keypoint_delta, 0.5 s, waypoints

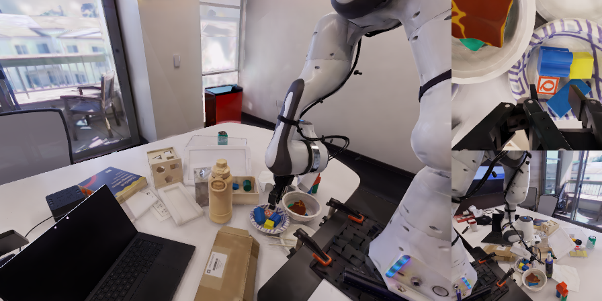R 196 581 646, -11 99 2, -56 -4 -83, 39. Camera 667, 1 48 88, 100 -1 0

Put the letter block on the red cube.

R495509504497500503492498495
